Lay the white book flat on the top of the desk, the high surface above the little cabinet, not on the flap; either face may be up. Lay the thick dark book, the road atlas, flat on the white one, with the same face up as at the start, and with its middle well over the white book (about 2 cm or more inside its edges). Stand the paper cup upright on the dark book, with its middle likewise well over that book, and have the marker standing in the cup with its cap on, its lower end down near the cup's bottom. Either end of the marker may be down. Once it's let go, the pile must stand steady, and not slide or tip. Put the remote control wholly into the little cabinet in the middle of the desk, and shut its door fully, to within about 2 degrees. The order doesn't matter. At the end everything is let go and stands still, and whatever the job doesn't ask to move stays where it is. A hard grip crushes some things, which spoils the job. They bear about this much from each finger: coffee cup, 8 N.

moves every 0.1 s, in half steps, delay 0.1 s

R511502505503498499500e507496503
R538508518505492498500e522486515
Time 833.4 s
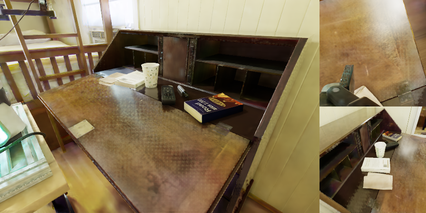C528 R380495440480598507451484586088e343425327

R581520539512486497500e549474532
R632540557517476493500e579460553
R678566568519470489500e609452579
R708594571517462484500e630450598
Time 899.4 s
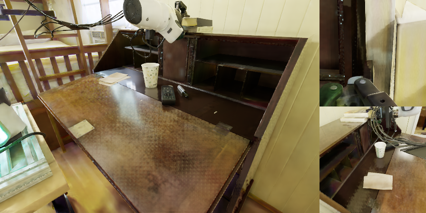C528 R530505454557511581506401509056e406427370

R497496496
R497500496
R497504496
R497506496
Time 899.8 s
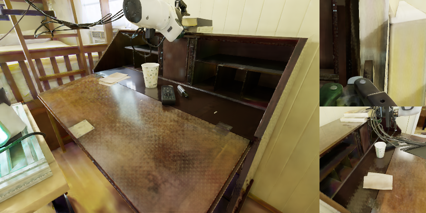C528 R531504454557511581505401509056e406427370

R497506496
R497506496
R480506473
R462506449
R447502426
R450494434
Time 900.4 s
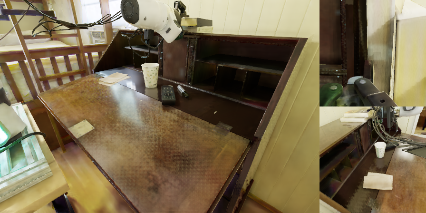C528 R528506449558512580507401509056e404426368

R437500437505498507532
R425510444508498515532
R430514457509496518529
R424526464514496527520
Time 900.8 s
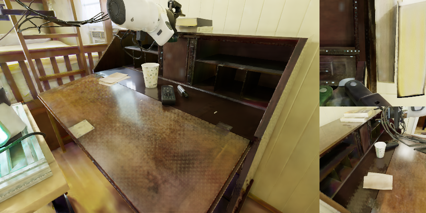C528 R521508440560513579512401507077e398422365

R420536468518498535511
R434530480517496530500
R431534478519498534500
R429536477522498537500
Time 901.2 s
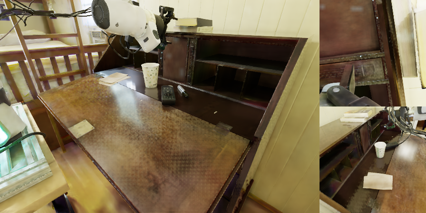C528 R512514436559517579530405499088e393421363

R441528480518498531500
R436530476519500534500
R431534473521500539500
R443524479518498531500
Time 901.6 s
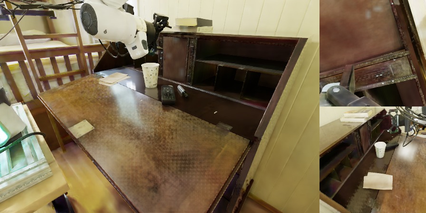C528 R505520433558520579544411491088e391420361

R437528479521498535500
R432532476523500540500
R442526481520498532500
R437530479521498535500
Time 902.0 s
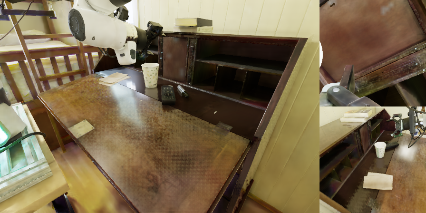C528 R497527429557524579558421482088e389419360

R432534476521500539500
R442524481518498533500
R437528479521500535500
R433530477524500538500
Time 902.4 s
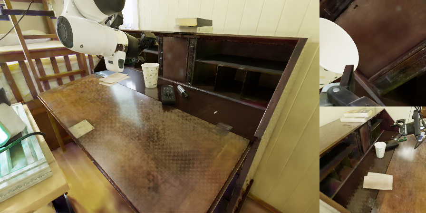C528 R489533426555527579570433475088e388419359

R444524482520498532500
R445532485520500536500
R448538488523500540500
R454554498526502548500
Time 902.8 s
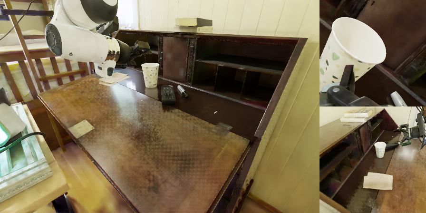C528 R481539423552529580579448467088e388419359

R462568504529502551500
R481578516527502551500
R494582522524500547500
R506578525522498542500
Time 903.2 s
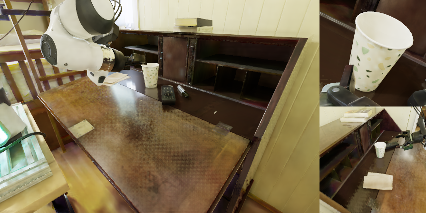C528 R476549423548531582587474458088e394421361

R512556521515496529500
R516548521513496524500
R516542521512496521500
R514538522512496521500
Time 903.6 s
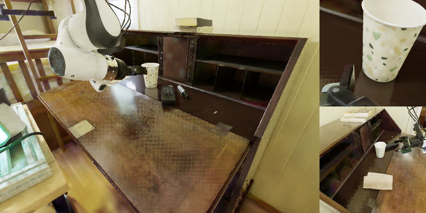C528 R477554425547532583588485456088e401424364

R512536521511496519500
R509532522511494519500
R508530521510494516500
R508528521510494516500
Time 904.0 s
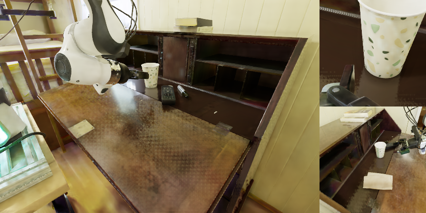C528 R478558426545532583589492455088e405426366

R505528522510494516500
R503524521509494513500
R502518519508494511500
R502514519507494508500
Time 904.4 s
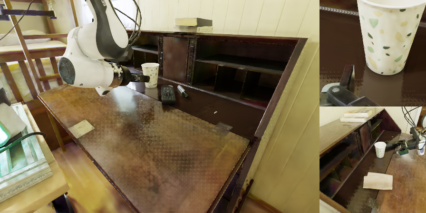C528 R478561426545532583589496454088e408427367

R501510516505492507500
R501508516505492507500
R501506516505492507500
R503506512505494504500
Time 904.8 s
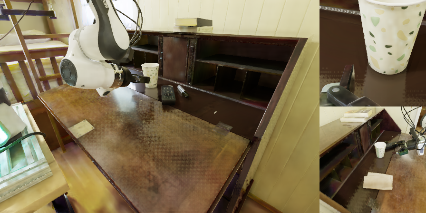C528 R478561428542532585590499456088e410428367

R503506508
R501506503
hold
hold
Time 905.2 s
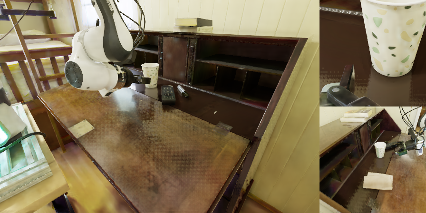C528 R479562429541531586590500457088e411429368

R498496499
R498494499
R498494499
R498494499
R498494499
R498494499
R498494499
R498494499
R498494499
R498496499
hold
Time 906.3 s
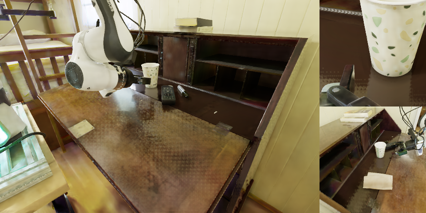C528 R479562429541531586590500457088e411429368

hold
R496500498
R496502498
hold
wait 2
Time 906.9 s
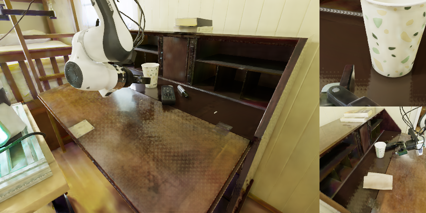C528 R479562429541531586590500457088e411429368

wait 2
R513512524
R526524548
R533532560
R545542573
R547550573
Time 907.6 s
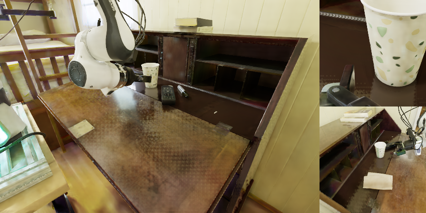C528 R480561434540530587591500458088e412430369

R544552565
R541548557
R538542549
R537536544
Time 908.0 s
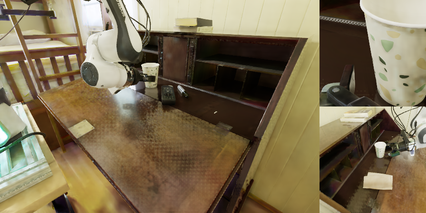C528 R484564443540530587591500458088e415434373

R531532533
R526530528
R525530527496506503500
R525530527498506504500
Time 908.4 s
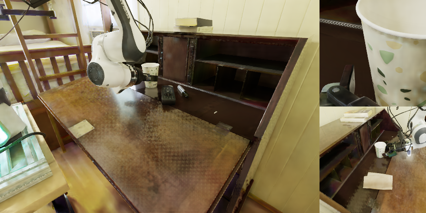C528 R486565445540530587591499458088e417435375

R524530529
R524530529
R522530528
R520530523
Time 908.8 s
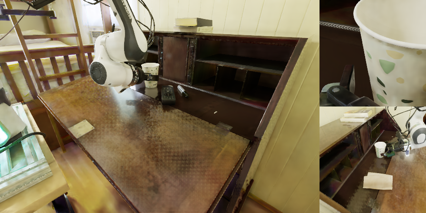C528 R487565448540530587591499458088e417436376

R518528518
R515528514
R515526511
R515526511
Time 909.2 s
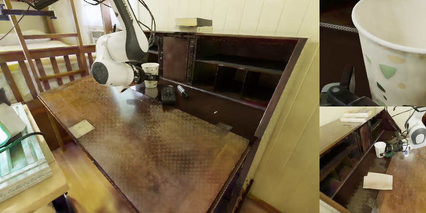C528 R488565449540530587591499458088e418437376

R515526511
R512524512
R509518509
R505510504
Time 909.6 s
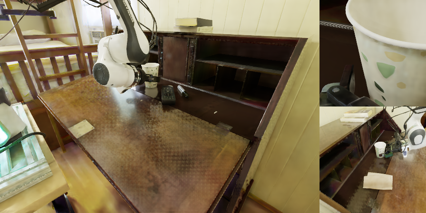C528 R489568450541531586590501457088e419438378

R504502500
R502498496
R500494496
R500494496
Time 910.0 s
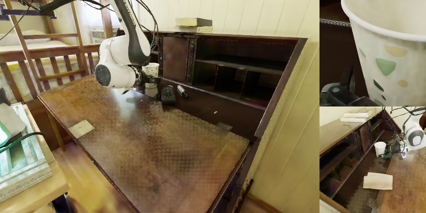C528 R490569451541531585590501456088e420439378

R500494496
R500494496
R500494496
R500494496
R497494496
R496494498
R496494498
R496494498
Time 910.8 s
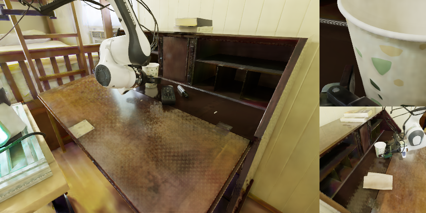C528 R490569451542531585590501456088e420439378

R496496498
R495498497
R495500497
R495500497
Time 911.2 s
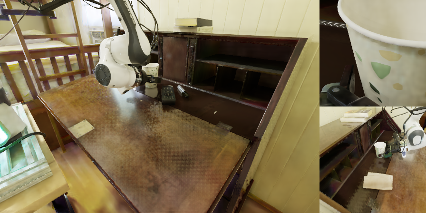C528 R490569450542531585590501456088e420439378

hold
hold
hold
R500500500500498500492
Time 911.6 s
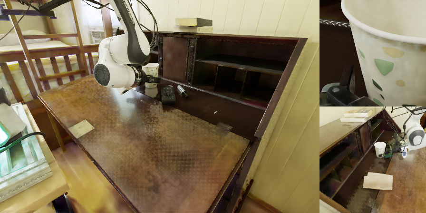C528 R489568450542531585590501456088e419439378

R500500500500498500492
R500500500500498500494
hold
hold
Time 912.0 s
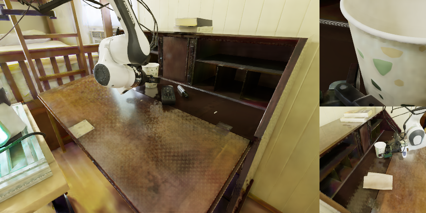C528 R489568450541532585590501456079e419438378

hold
hold
hold
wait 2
R503470504
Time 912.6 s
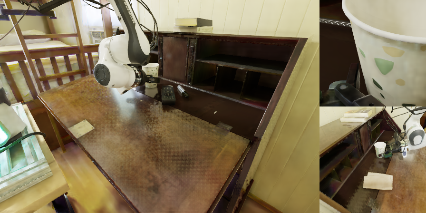C528 R489568450541532586590501457079e419438378

R503440504
R502398501
R498368499
R490392497
